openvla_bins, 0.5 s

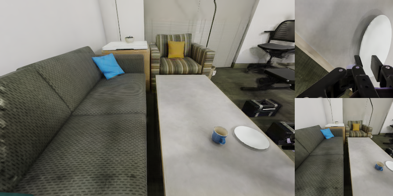R 594 205 510, -53 32 78, -52 -85 -1, 20. Camera 510, -1 -84 -54

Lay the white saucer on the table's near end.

128 128 128 128 128 128 58
